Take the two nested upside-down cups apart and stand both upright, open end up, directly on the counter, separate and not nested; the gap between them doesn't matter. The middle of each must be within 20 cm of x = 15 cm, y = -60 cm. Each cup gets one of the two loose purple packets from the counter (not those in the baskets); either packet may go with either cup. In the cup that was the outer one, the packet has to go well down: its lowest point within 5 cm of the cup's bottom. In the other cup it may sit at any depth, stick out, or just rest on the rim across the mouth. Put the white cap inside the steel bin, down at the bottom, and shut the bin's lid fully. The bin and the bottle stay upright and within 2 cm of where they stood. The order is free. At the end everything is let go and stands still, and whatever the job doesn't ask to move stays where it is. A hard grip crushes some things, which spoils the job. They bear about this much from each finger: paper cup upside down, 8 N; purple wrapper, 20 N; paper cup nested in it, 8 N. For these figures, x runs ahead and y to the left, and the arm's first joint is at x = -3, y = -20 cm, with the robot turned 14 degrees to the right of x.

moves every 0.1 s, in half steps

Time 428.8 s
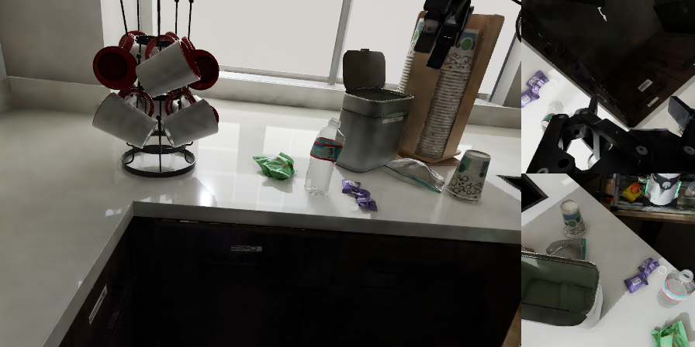C525 R562514380477596485439474425089e670463316

R501514511496512497500
R504528523491524496500
R508562551482554492500
R511588577474580490500
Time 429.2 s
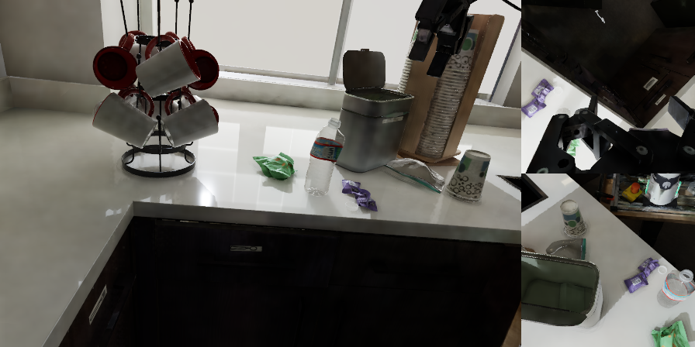C525 R563519384478596483428472436089e668462317

R511614597465602487463
R512630608459614488463
R511636611457622489466
R509640611456626490475
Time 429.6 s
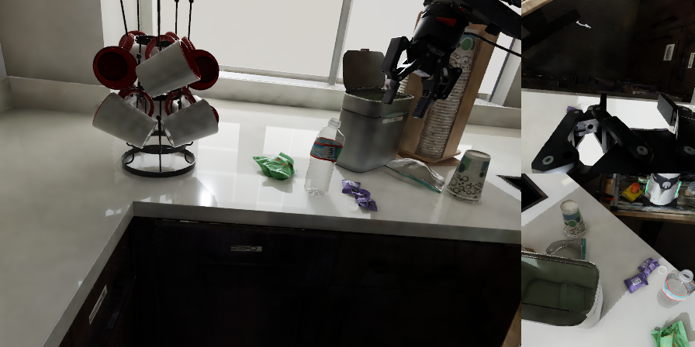C525 R565538399473594478405470490063e658458320

R507640608458628491484
R504640605458628491494
R502646598462624489500
R499650590464622485500
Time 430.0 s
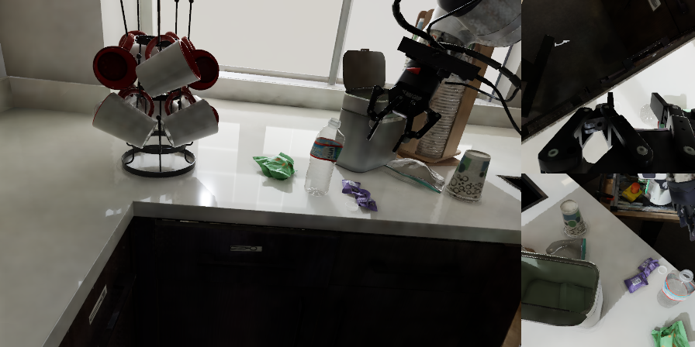C525 R567559414463591480418478553052e648455331

R498652574469610478500
R496650559474600473500
R493622541479576475500
R492594527484556479500
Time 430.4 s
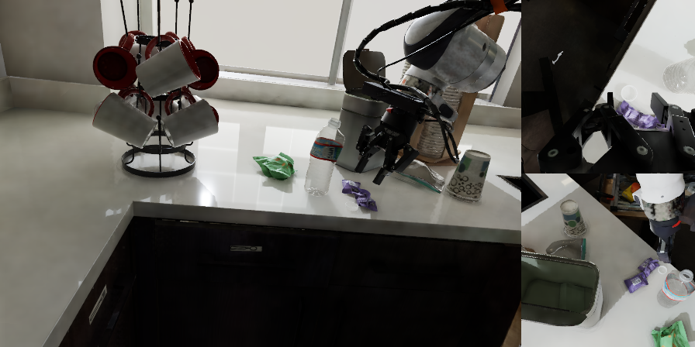C525 R567581422467593485449496586052e638455343

R494552517490534487500
R493520516496520493500
R493498516499512498500
R494490515500508500500
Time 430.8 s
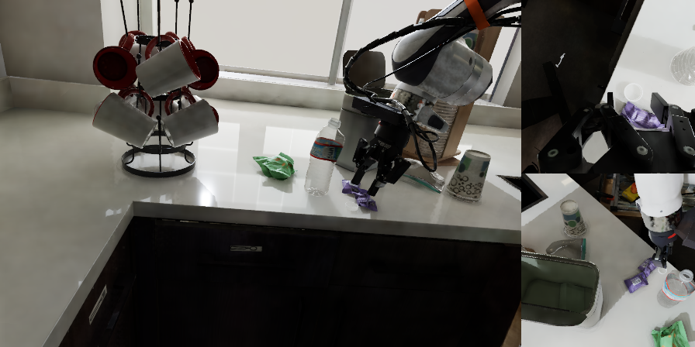C525 R567586422469594485458501591052e634455348

R496490514502506499500
R497492511
R498494508
R498496505
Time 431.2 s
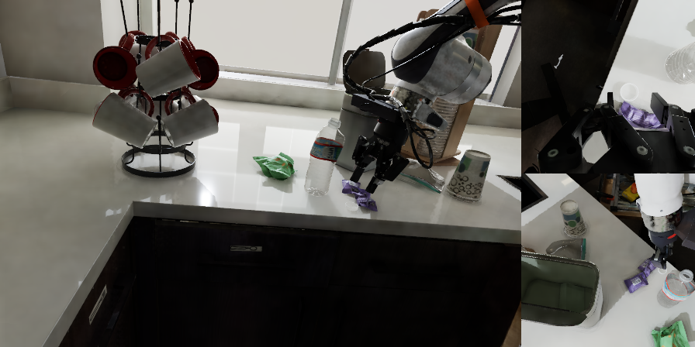C525 R566585423468594486460500592052e634455348

hold
hold
hold
hold
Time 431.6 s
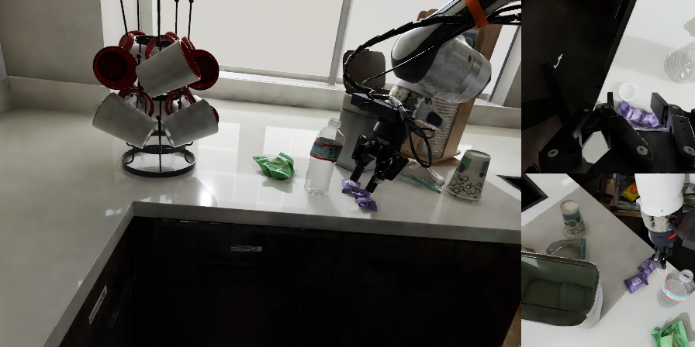C525 R566585424469594486460500592052e634455348

hold
R500508500
R497516499
R495536498
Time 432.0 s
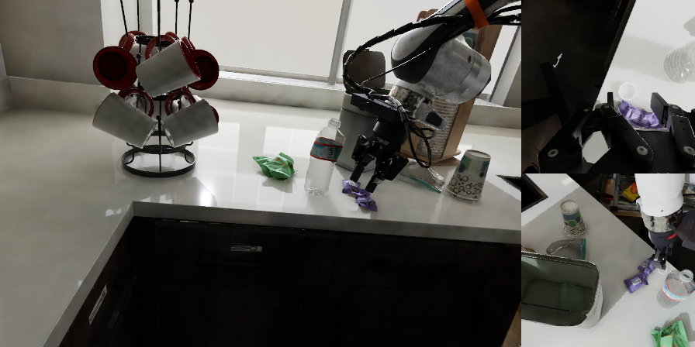C525 R566585424469594487460500592052e634455348

R491554496
R487566493
R484570493
R486562492
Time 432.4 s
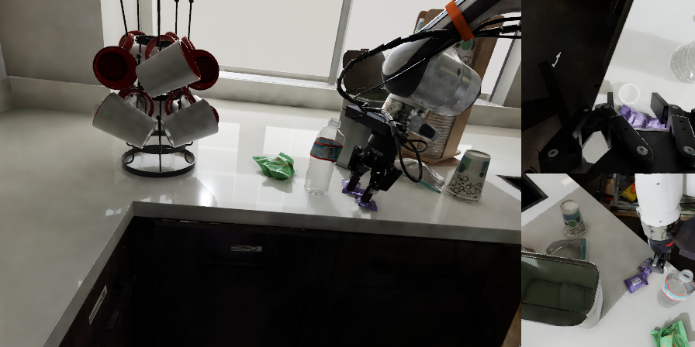C525 R565593424470595487461501592052e630456353

R487550493
R488536495500496504500
R488526495500496504500
R489518497500496504500
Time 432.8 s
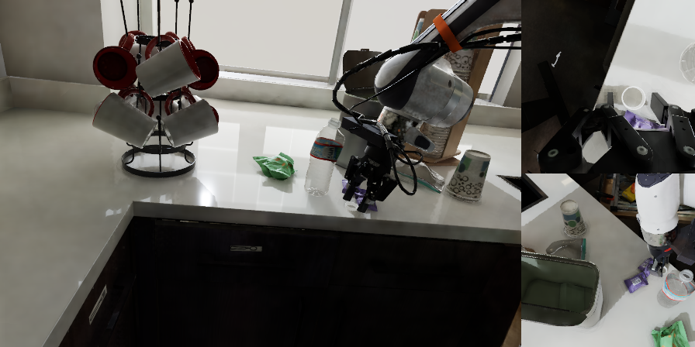C525 R565598423471595486461501592052e628458357

R489512497500496504500
R490508499501496506500
R490506499501498506500
R490506499
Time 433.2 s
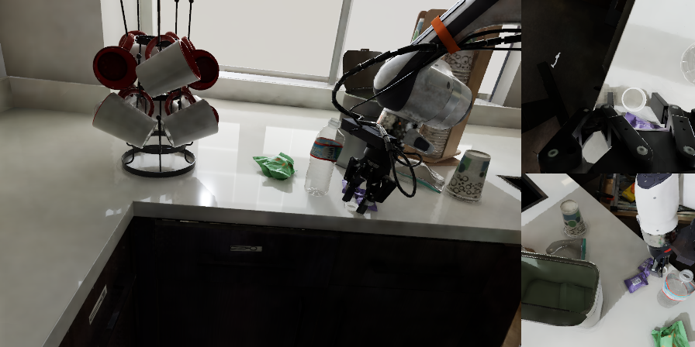C525 R564599423470594487461501592052e627458357

R492506498
R495506498
R499504498
hold
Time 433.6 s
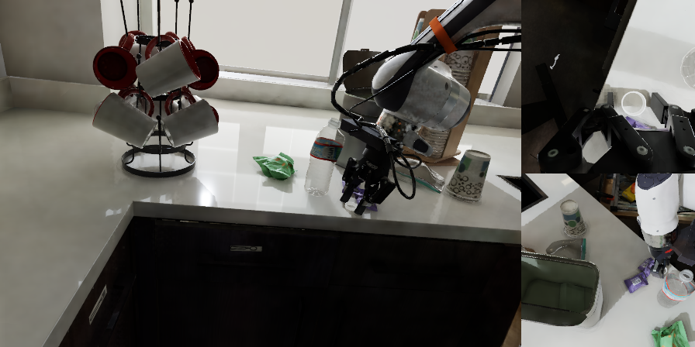C525 R563599423468594487460500592052e627458357

hold
hold
hold
hold
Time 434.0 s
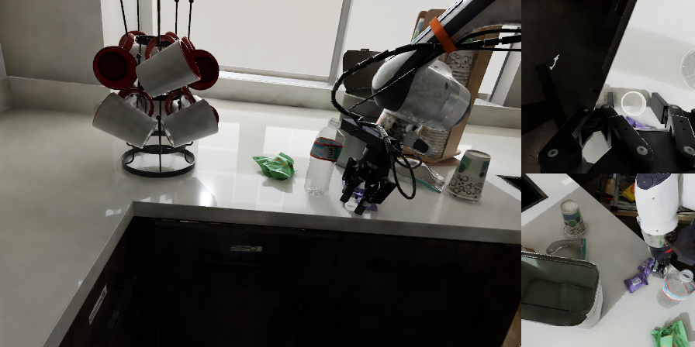C525 R563599423468594487460500592052e627458357

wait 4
R503500501
R503498501
R503496501
R503494501
R502494499499498498460
R502494499499498498460
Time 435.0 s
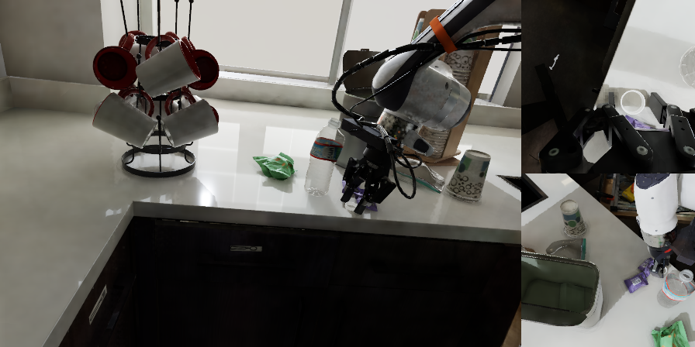C525 R563599423468594487461500592045e627458357

R501494497499498498460
R501496497499498498460
R500498496499498498469
R500498496499498498471
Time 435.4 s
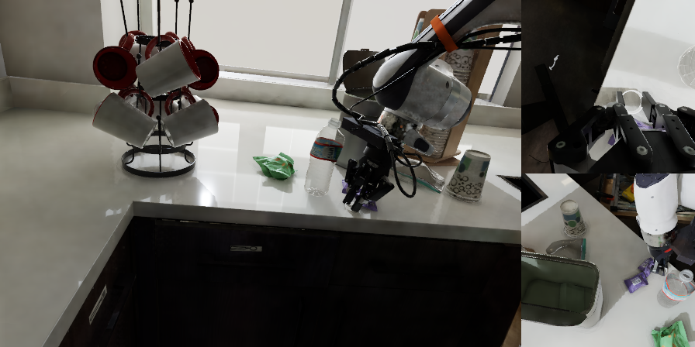C525 R563599424468594487461499592029e627458357

R500498496499498498471
R500498496499498498471
R501498497
R501498497
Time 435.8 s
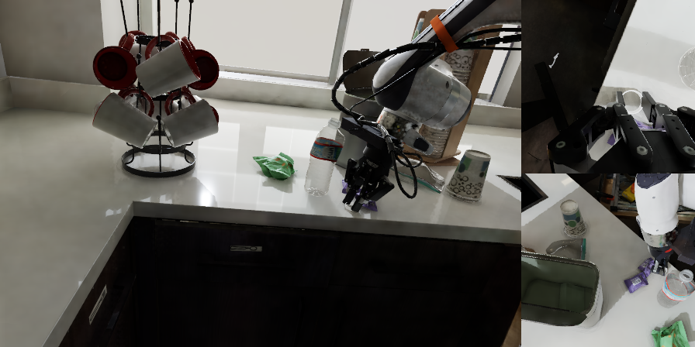C525 R563599424468594487459499591029e627458357

R501498497
R500498496
R499488494
R498478492
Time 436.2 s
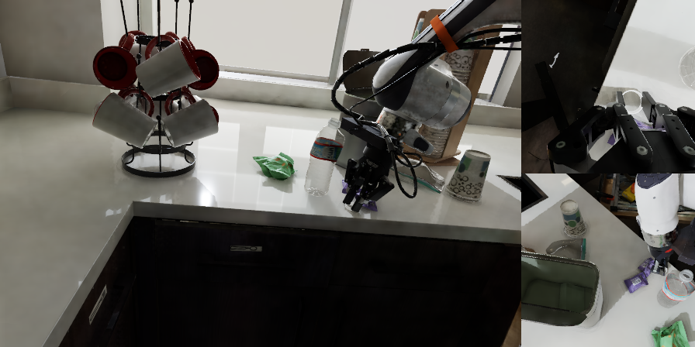C525 R563599423469594486459500591029e627458357

R497446495499498503490
R497414499501496506490
R512376521508484510490
R527350540512474514490
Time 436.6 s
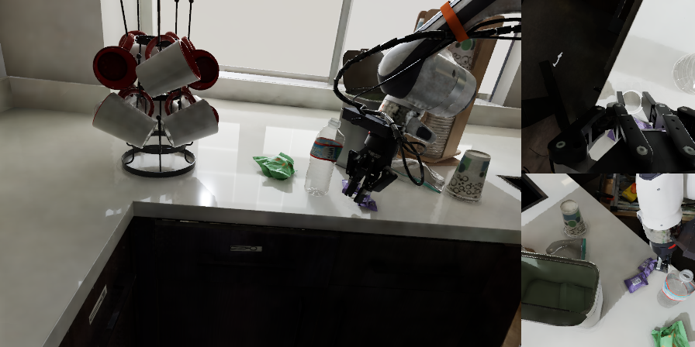C525 R564590424469594485455499589029e631456353

R548340570517460511490
R564338590520450507490
R572348609523440501490
R572360620524434498490
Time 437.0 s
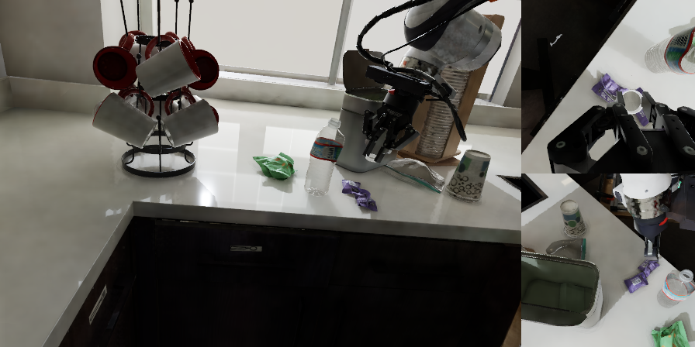C525 R574569436472595487435491576029e638455347

R567372632524428494490
R560382641525426491490
R553392653524422489490
R549402663524420486490
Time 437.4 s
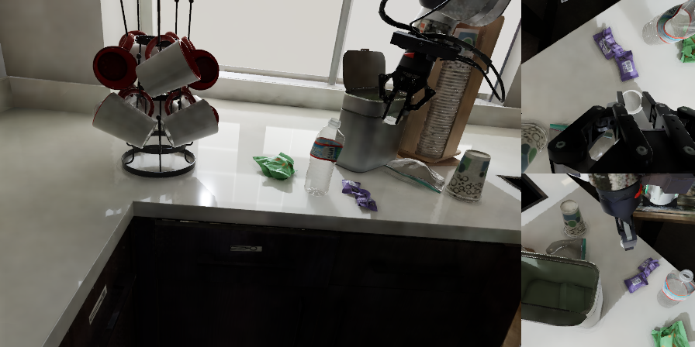C525 R586550455482598492413488547029e637456351

R543412673523416485490
R538420680523412485490
R529432683522408486490
R521442685522406486490
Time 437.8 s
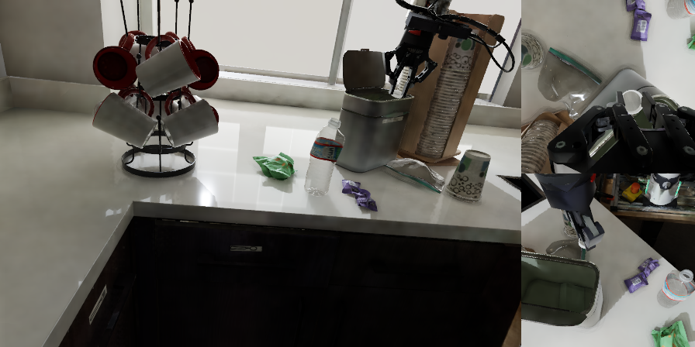C525 R594539478492600499400492506029e633459363

R508464667517412489490
R498482648513418490490
R487496608508436493490
R480502580506452494490
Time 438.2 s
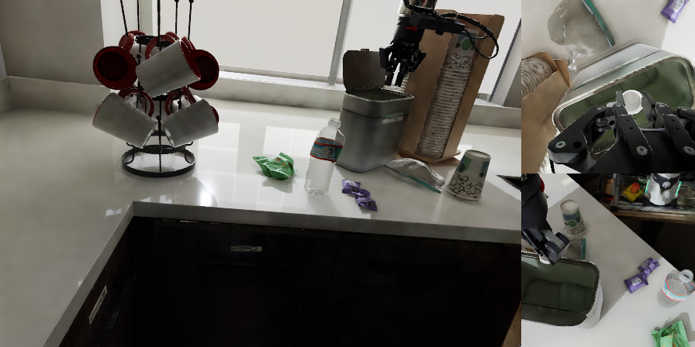C525 R597537497498600503404499472029e628466377

R479498548503468498490
R480490530503478501490
R482484517501486502490
R484482513502488503490
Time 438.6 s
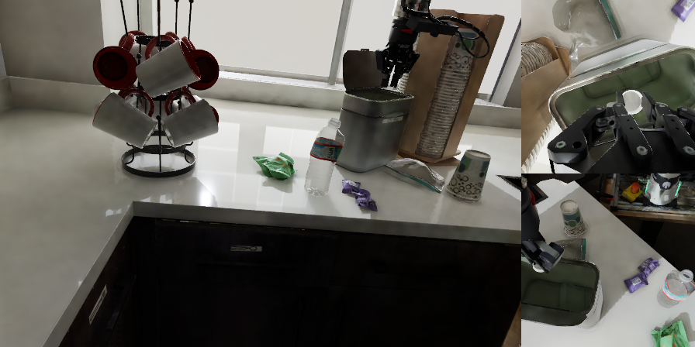C525 R596538500500600504406501465029e626469381

R485484510502490503490
R485488510502490503490
R486492508502492503490
R490496506
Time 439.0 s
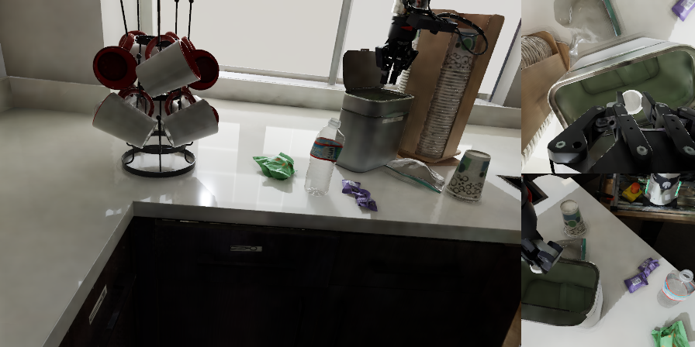C525 R595537501499600505408501461029e626469381

R492498502
R496500500
hold
hold
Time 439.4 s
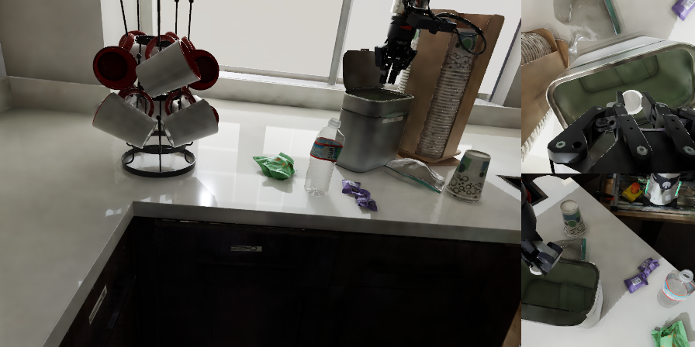C525 R595536502499600505408501460029e626469382

hold
hold
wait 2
R497508502
R494516506
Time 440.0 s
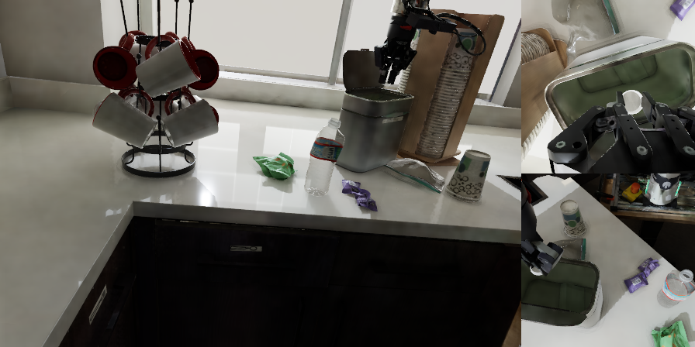C525 R594537501498600504408500460029e626469382

R490540510
R484562516500502500490
R485590518
R486608517
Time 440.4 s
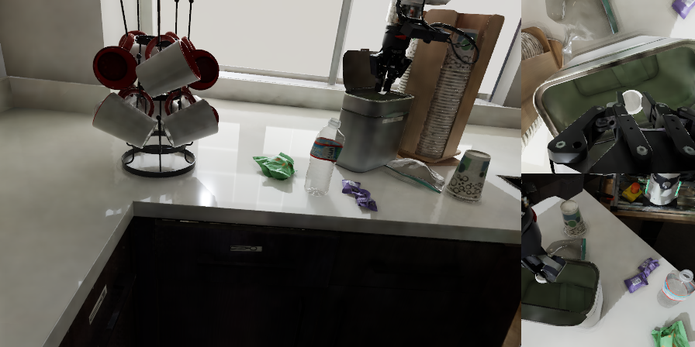C525 R593545503498600503408499460029e625471384

R491622512
R494626506
R496622500
R498616497
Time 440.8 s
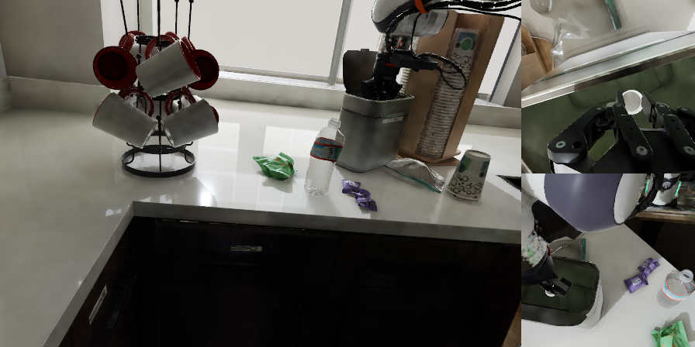C525 R592563504498600502408499461029e623474388

R498600497
R498584497
R498558497
R496538497
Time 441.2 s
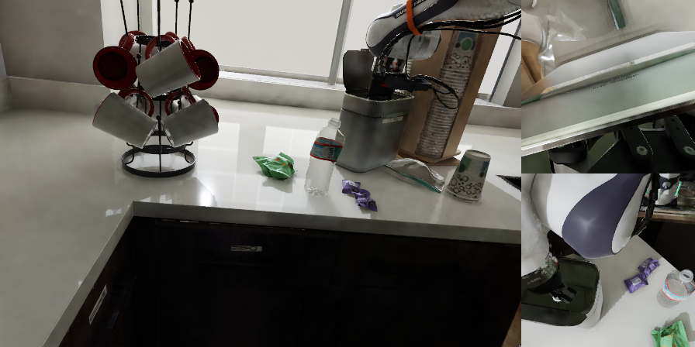C525 R592576504498600502408499461029e622477390

R496520497
R496508497
R496504497504500500514
R496504497504500500511
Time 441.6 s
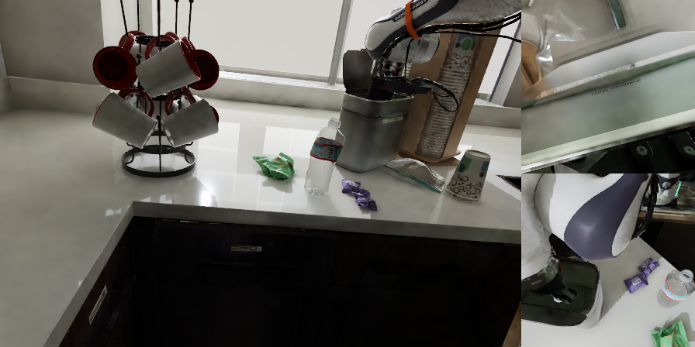C525 R592577504498600502408499461032e622477391

R496504497504500500511
R497502495504500500505
R499500494
R503498494
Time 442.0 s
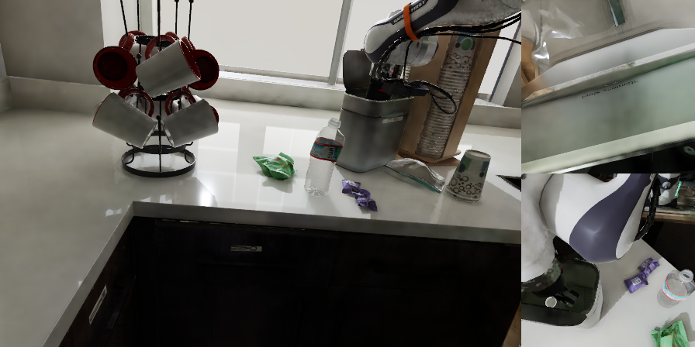C525 R591578504498600504408500461040e622477390

R505494493
R506492494
R505492497
R502496499
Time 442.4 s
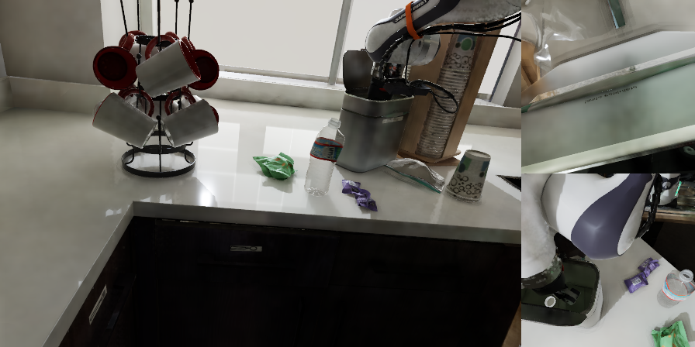C525 R592577504498600504408500461040e622476389

hold
hold
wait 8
R501482502
R499464503
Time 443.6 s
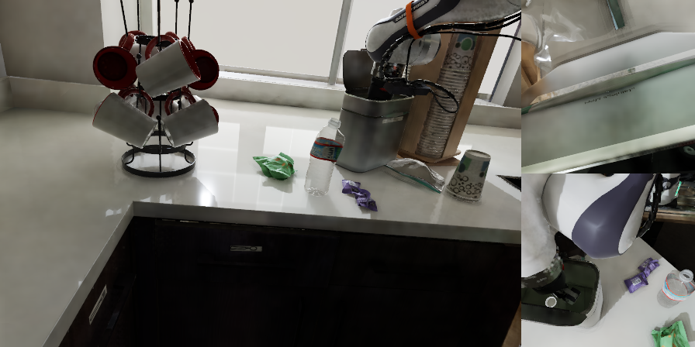C525 R592577504498600505408500461040e622475389

R499418503
R500374500
R502336495
R504314491
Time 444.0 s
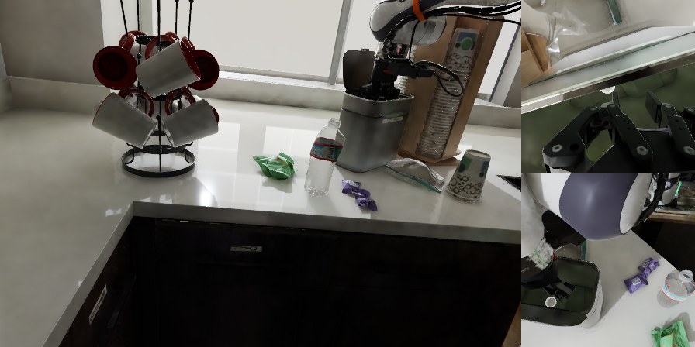C525 R591562505497600506408500461040e623473386

R502308487502496499500
R500312488505490502500
R492320486516482507500
R487326484522472511500
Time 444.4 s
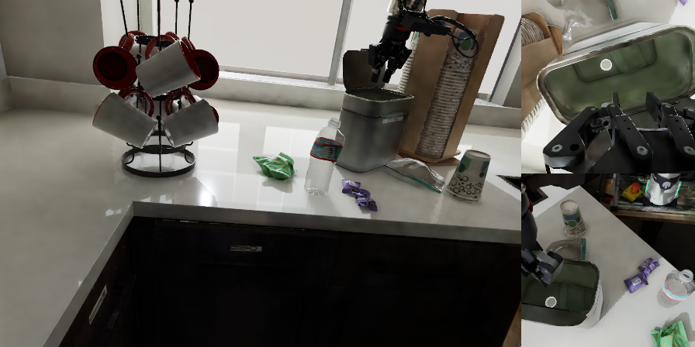C525 R591533505494599512409500458040e626468380

R466346489529464516500
R447362495533460523500
R416396514537460525500
R399426529538462527500
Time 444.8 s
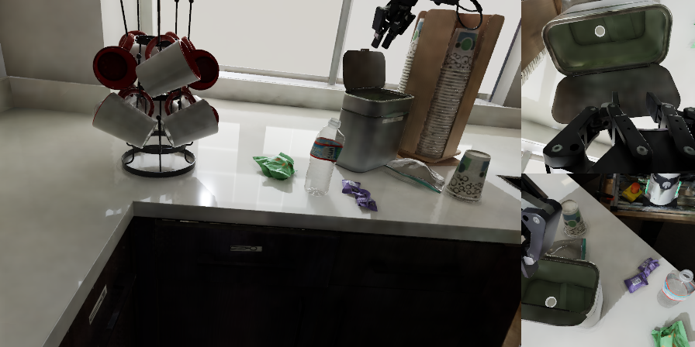C525 R583512507482594528417500444040e628464374

R396462548528470521500
R398486564520476516500
R414514571509484509500
R422532582503488501500
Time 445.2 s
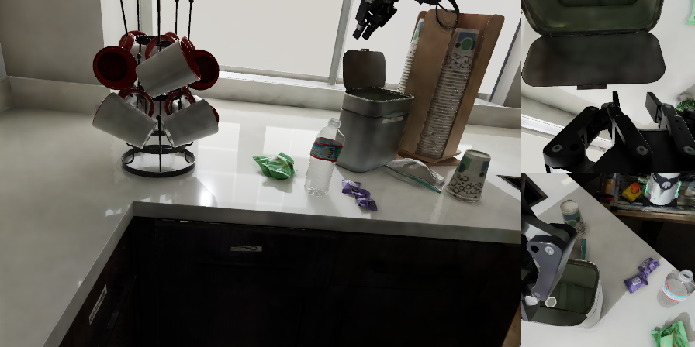C525 R570509512472590534422500437040e626466376

R442558573495492496500
R455578559491494491500
R472572541489494492500
R483556528489496492500
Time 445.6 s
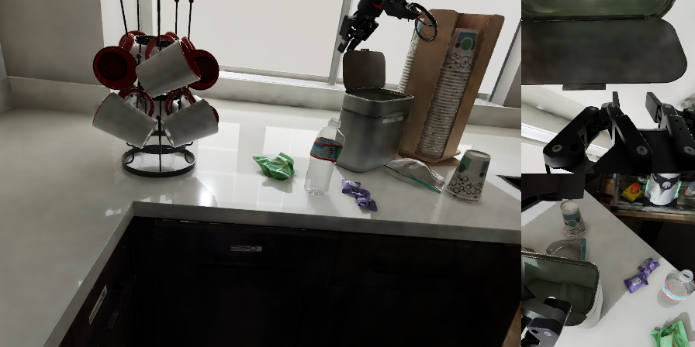C525 R564521520474592531423500436040e621473386

R493528516493496495500
R498506508495498496500
R500494504
R502492503
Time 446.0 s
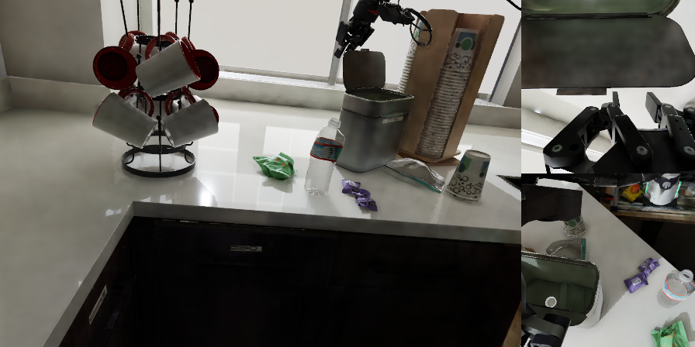C525 R563523521475592530424500435040e620476389

R502494503
R504498503
R502500503
R502502503
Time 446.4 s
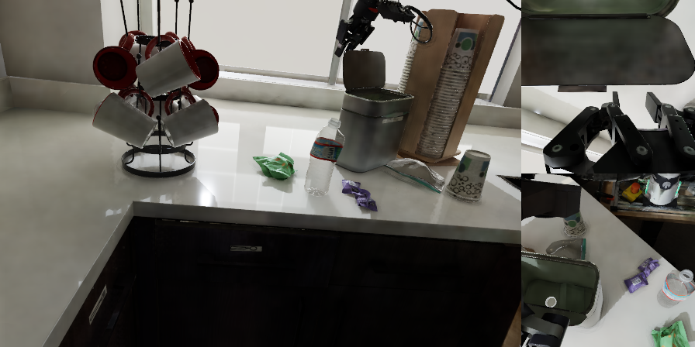C525 R563523521476593529424500435040e619477389

R502502503
hold
hold
hold
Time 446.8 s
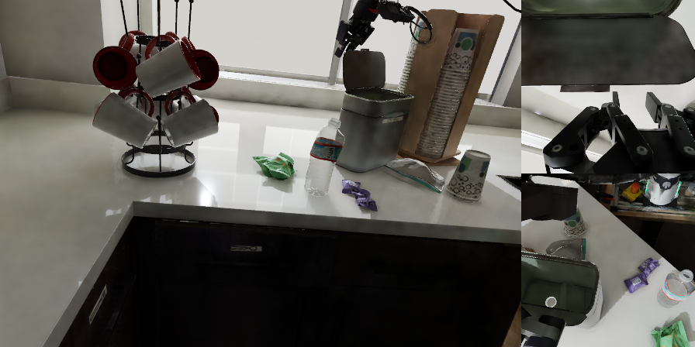C525 R563523522476593528424500435040e619478390

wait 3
R505502488497498499500
R513504482
R530506463493498495500
R546508442491498491500
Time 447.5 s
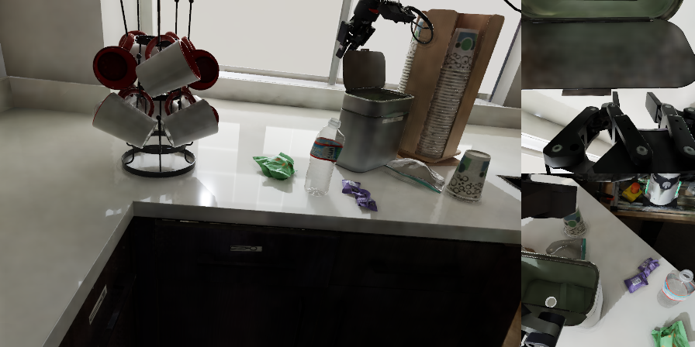C525 R565524521477594527424500435040e620477390

R560506423487498489500
R569502407484498488500
R580508396481498486500
R586514391480498484500
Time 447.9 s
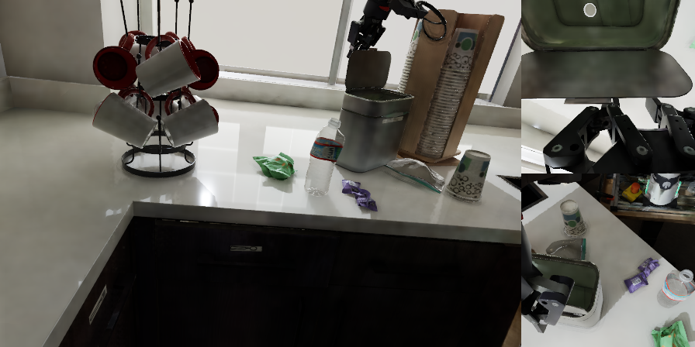C525 R572523512483596521424500435040e622472385

R585530393480498484500
R581544395480498484500
R573558405481498486500
R567568410481498486500
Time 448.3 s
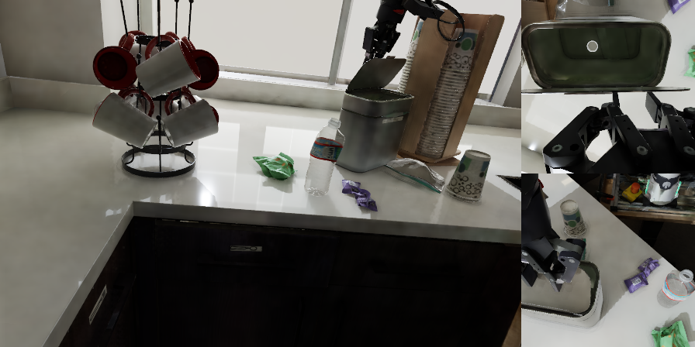C525 R581527502491599512423500436040e625468379

R555572421483498486500
R548572430483498486500
R538570440484498488500
R530568447485498490500
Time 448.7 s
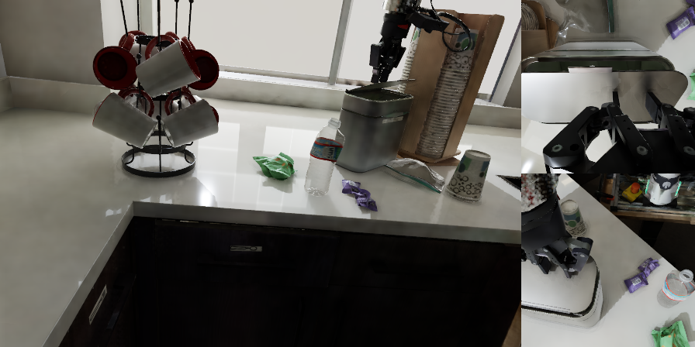C525 R587537495497600504424500435040e626467378

R522560458489498492500
R517554465492498493500
R510540474495498496500
R507530480
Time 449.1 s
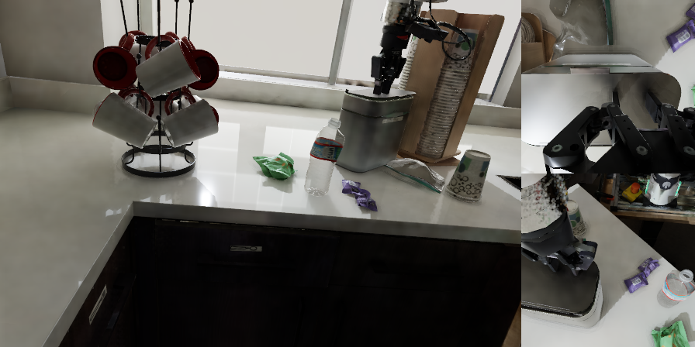C525 R589543492500600500424500435040e626467378

R506522485
R505516488
R504514491
R504512491
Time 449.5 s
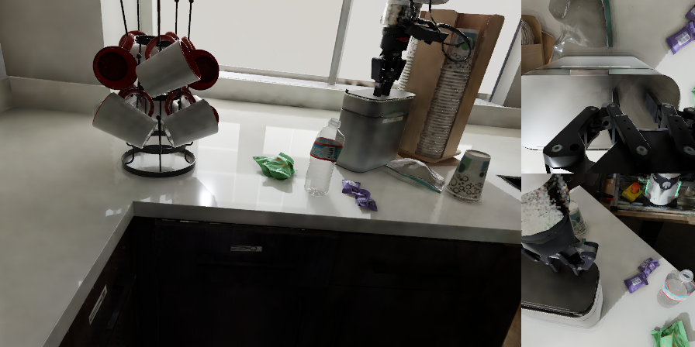C525 R589544491501600499424500435040e625467377

R502512492
R502512492
R502512492
R502512492
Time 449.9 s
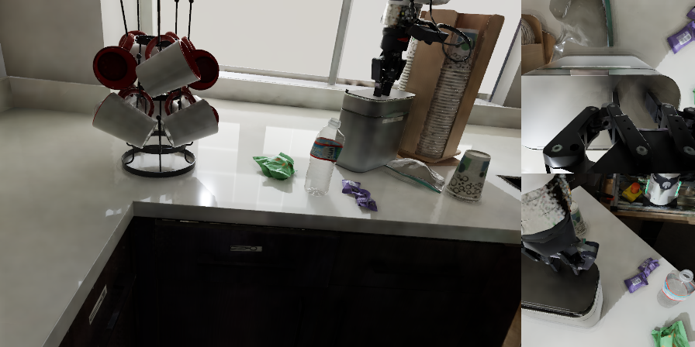C525 R589544491501600501424501435040e625466377

R502512492
R502512492
R502512492
R502512495
